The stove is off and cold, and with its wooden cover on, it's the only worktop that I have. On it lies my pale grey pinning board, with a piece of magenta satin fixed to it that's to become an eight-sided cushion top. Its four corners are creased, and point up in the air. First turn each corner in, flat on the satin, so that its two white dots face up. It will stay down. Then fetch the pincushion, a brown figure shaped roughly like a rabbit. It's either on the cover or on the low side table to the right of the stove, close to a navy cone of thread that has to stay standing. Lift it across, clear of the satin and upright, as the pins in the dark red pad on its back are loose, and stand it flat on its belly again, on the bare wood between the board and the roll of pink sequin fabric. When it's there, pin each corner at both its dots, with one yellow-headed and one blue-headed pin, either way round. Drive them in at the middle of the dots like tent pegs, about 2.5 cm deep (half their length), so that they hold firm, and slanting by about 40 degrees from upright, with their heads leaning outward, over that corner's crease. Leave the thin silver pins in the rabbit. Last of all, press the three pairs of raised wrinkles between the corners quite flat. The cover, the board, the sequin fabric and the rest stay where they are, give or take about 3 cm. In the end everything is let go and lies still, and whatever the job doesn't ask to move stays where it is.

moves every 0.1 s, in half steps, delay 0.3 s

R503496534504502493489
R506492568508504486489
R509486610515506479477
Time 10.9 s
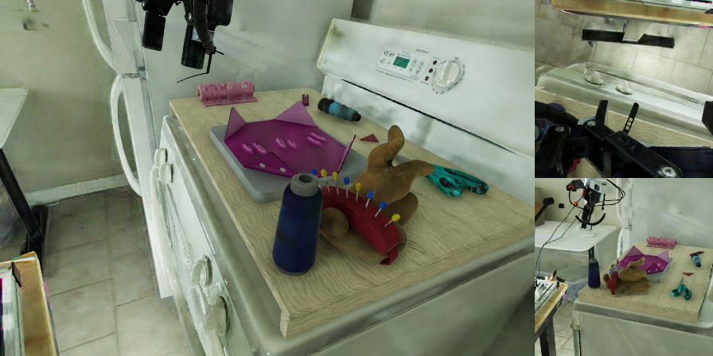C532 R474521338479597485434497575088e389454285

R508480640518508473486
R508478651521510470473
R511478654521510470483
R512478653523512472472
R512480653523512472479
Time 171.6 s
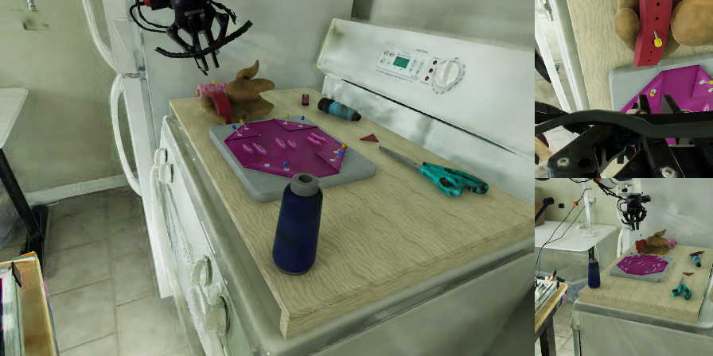C532 R472540423530592477591479535020e413460325

R507526518494500497500
R506516514
R504510510
R504510507
R504510507
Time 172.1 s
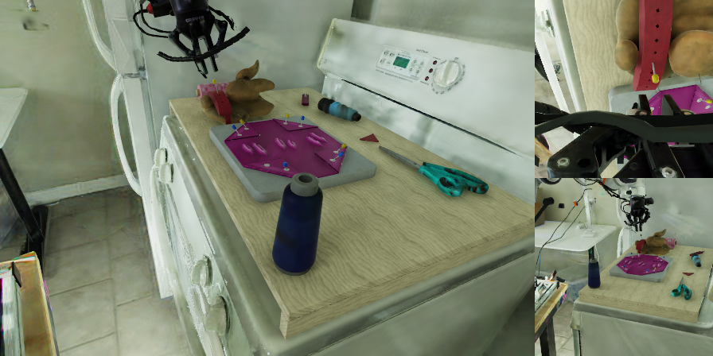C532 R470543430530592475591480536020e415464333

R501512507
R501510507
R500506506
hold
hold
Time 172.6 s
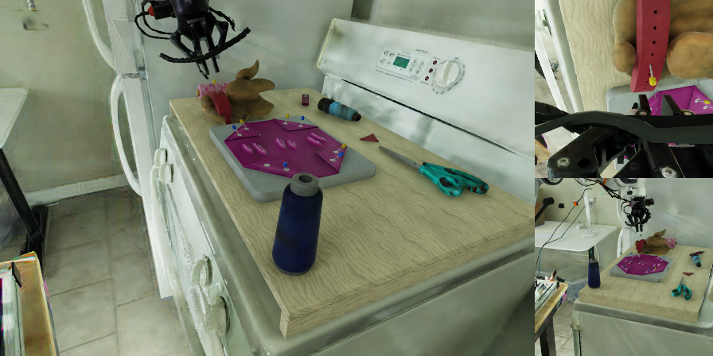C532 R471544431531591474591479536020e416465334

R499496499
R497496497
R499498496
R499500496
R499500496
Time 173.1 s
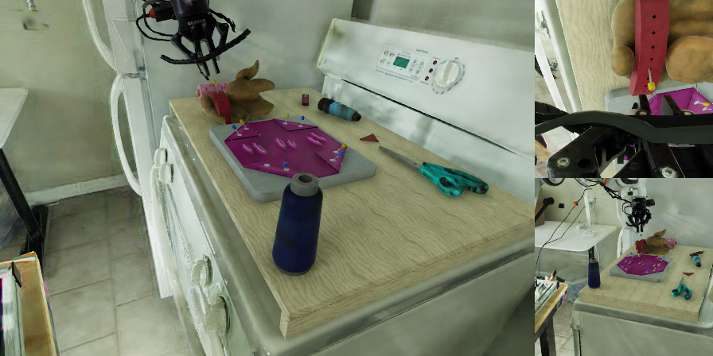C532 R471545432532591473591479536020e416466335

R499500496
R499500496
hold
hold
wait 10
R503510506
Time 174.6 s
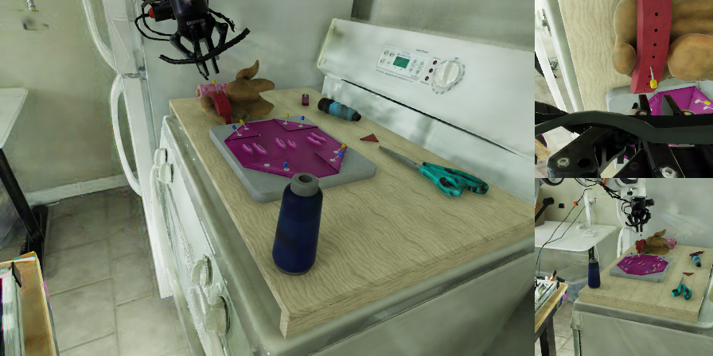C532 R471545431532591473591479536020e416465335

R504516507
R506520508
R509524511
R511526514
R513526516
R513526516
R514528517
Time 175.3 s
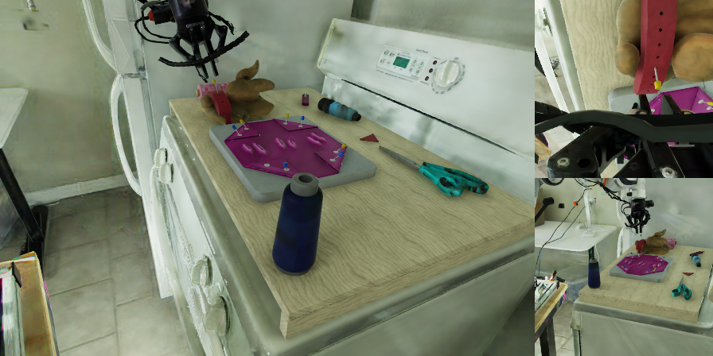C532 R471546430531591472591479536020e416465335

R513522516
R514518514
R514512514
R514510514
R514510514
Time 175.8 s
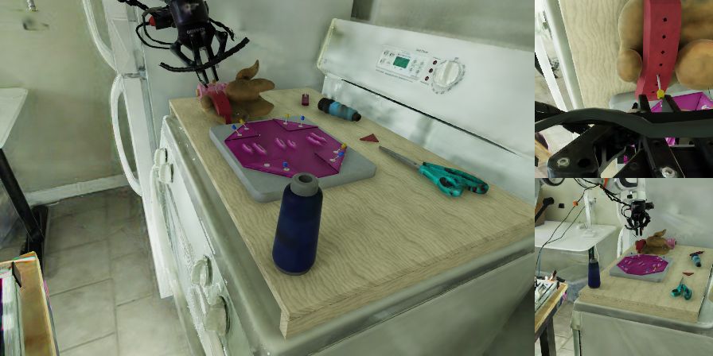C532 R471549431531591472591480536020e416466336

R513510513
R511508511
R509506508
R506502508
R503498506
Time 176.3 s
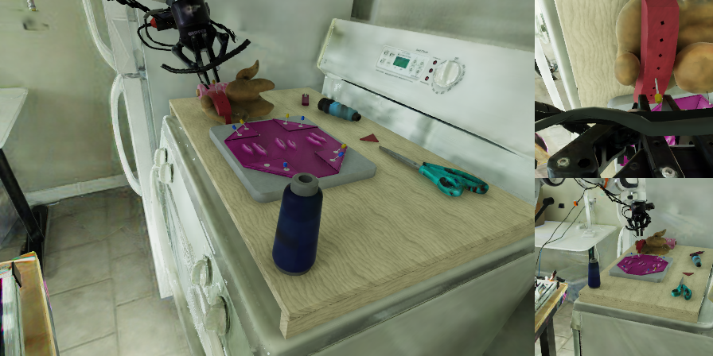C532 R471550431531591473591479536020e417466336

R501496504
R501496504
R500496503
hold
hold
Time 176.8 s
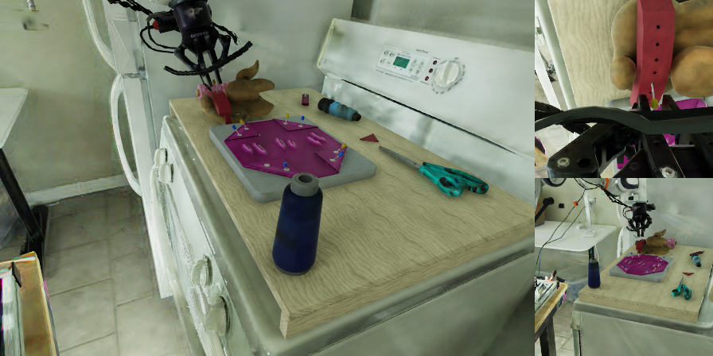C532 R472551432532591474591479536020e417466337

hold
hold
hold
R497500497
R497498497
R497498497
R497498497
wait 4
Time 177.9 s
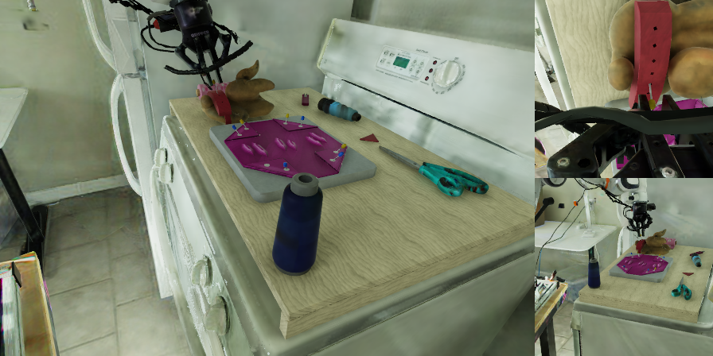C532 R472551433532591474591479536020e417467337

R499500499500500500481
R500500500500500500481
R500500500500500500483
R500500500500500500493
R500500500500500500495
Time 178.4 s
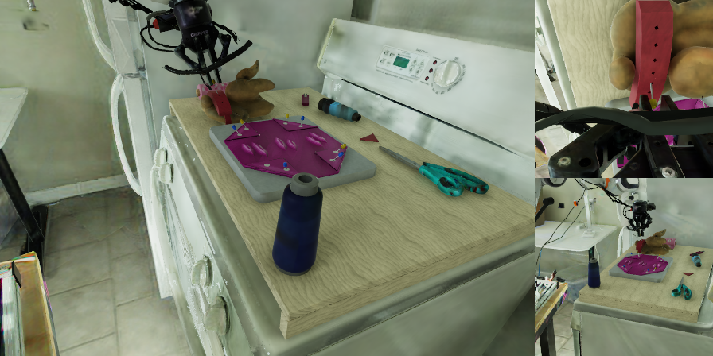C532 R472550432532591473591479536012e417467337

R500500500500500500495
R500500500500500500495
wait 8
R499490499
R496480496
R494470494
R493464493
R489444489
R484428487
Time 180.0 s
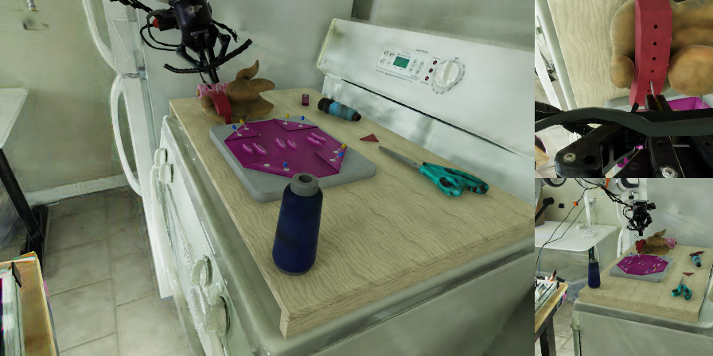C532 R472549432532591473591479536006e417466337

R497436452511506503495
R511450421521514504495
R525482381528524508495
R538508357537530511495
R539528341541534513495
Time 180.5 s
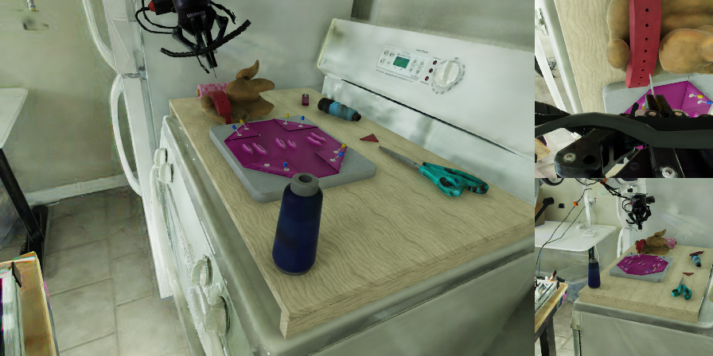C532 R472541432533591473591478535006e416465335

R535536337542536511495
R528536336545538511495
R522534342545538511495
R521530346545540514495
R521526351545540514495
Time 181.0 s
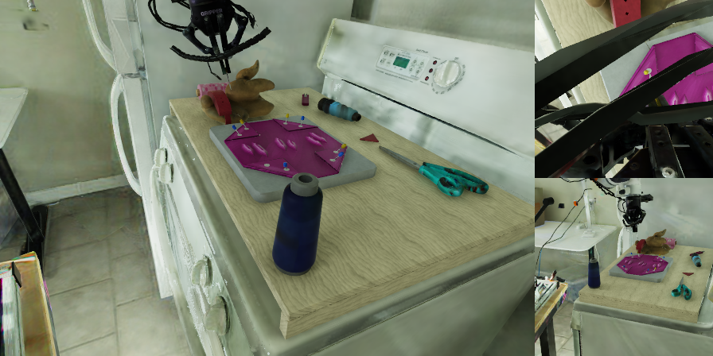C532 R482539408523596486597479514006e411456313

R523522357545538517495
R525518361544536515495
R523520368541532515495
R525522375538530513495
R522530390533524510495
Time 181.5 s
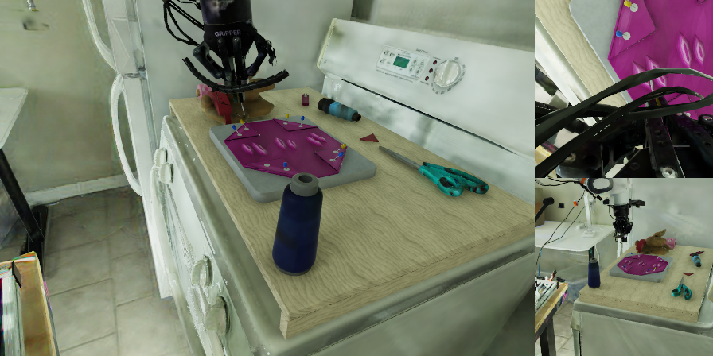C532 R491544381512599503598488486006e403453293

R521536402527520507495
R515544439520514503495
R510548470516510501495
R506544500511506500495
R506538511510504499495
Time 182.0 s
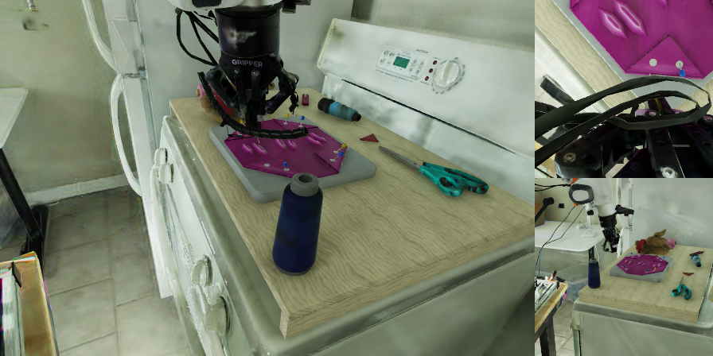C532 R497549359505598518595500470006e398454282

R509532517507504499495
R510528518507504499495
R507520516507504499495
R507512513507504499495
R504506510508504497495
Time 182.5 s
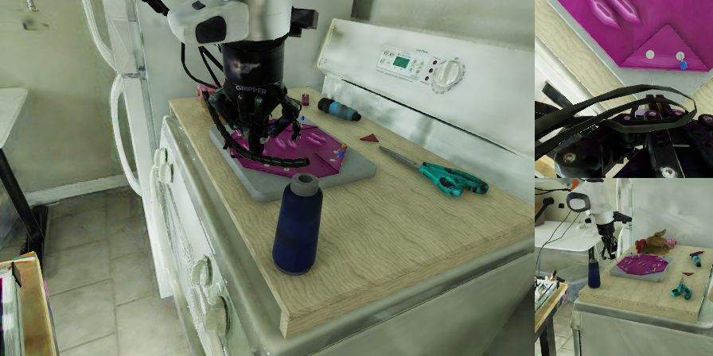C532 R498555357504598520595502468006e399454282

R504502507508504497495
R504502507508504497495
R503502506507504499495
R500502503506502497495
hold
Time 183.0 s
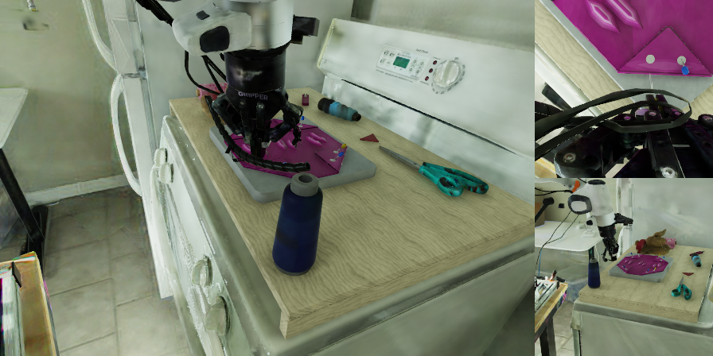C532 R499557358504598520595502467006e400453284

hold
hold
R499496499
R497496500
R497496500
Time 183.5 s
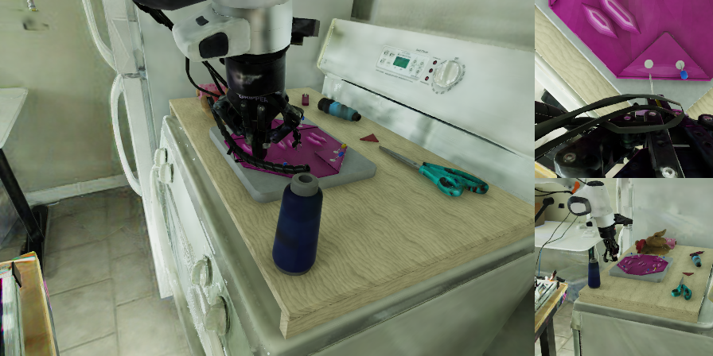C532 R500558359506597523594502466006e400453284

hold
hold
hold
hold
hold
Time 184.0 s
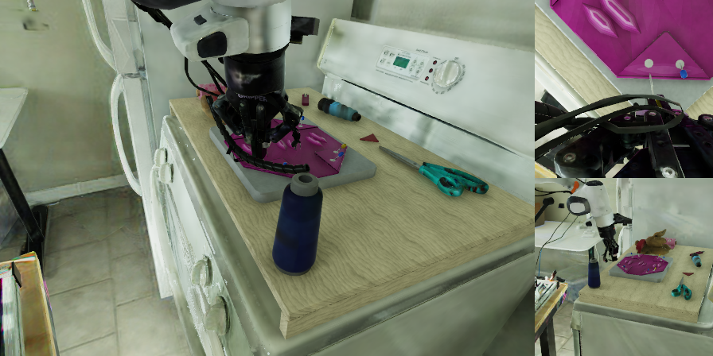C532 R499557359506597523594502466006e400453283

R503504506
R507508510
R509512511
R510516513
R510516510
R510514507
R511510506
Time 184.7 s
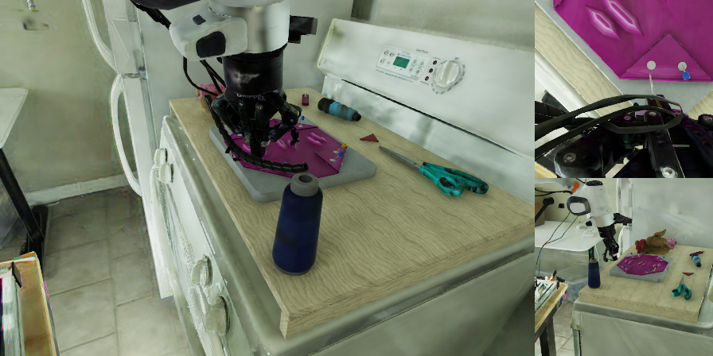C532 R499557359506597524594502467006e400453283

R510508504
R508506503
R508502503
R506500503
R506496503
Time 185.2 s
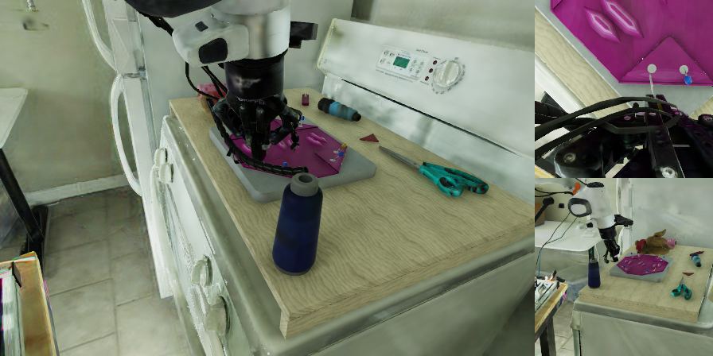C532 R499559360506597524594502467006e401453284

R504496501
hold
hold
hold
hold
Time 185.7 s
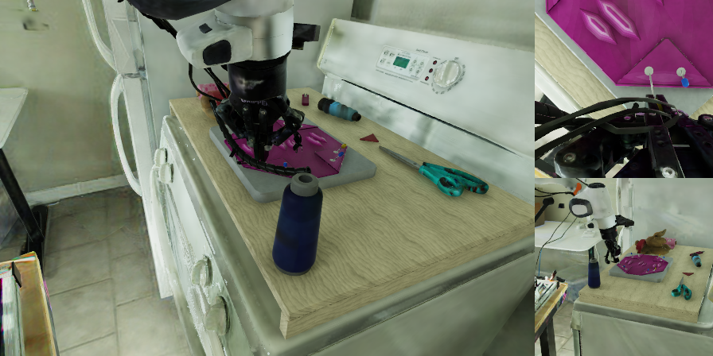C532 R500559361506597523594502466006e402453285

hold
R497504503
R499506504
R500512508
R501516513
R506520517
R510522518
R511524520
R510526518
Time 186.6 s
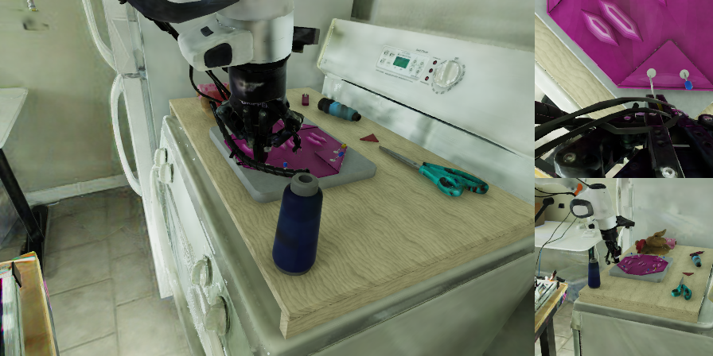C532 R500561362505597523594503467006e403453287

R507520516
R506514511
R504506507
R503502506
R501502504
